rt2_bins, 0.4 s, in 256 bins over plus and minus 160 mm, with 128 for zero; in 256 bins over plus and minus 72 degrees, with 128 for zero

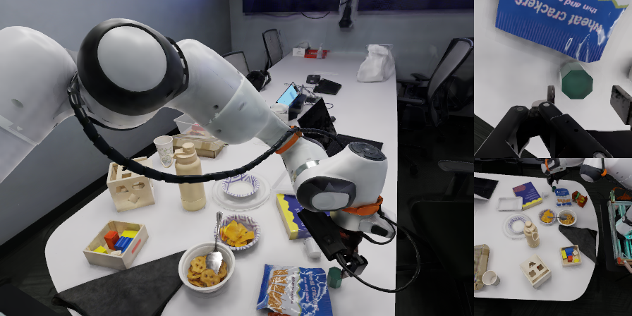R 519 -442 77, 0 0 -100, 77 64 0, 60. Camera 36 -407 677, 76 38 -53, 42 -91 -4

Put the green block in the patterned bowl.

0 128 127 124 128 128 130 79
